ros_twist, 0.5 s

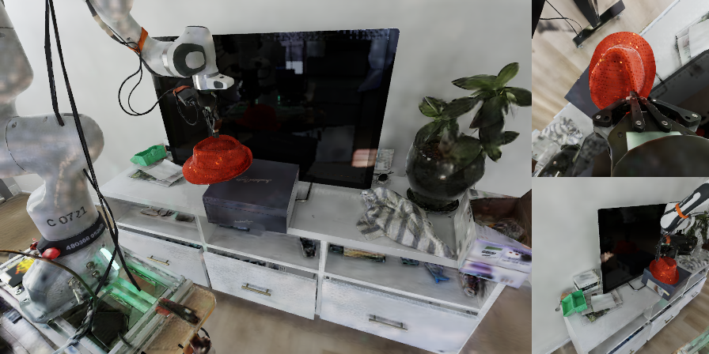R 511 -4 305, -1 0 -100, 50 86 -1, 3. Camera -167 -636 695, 71 45 -54, 50 -86 -6

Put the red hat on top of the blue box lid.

twist: {linear: {x: 0.021, y: -0.121, z: -0.008}, angular: {x: -0.01, y: 0.01, z: -0.46}}
gripper: {position: 0.000}
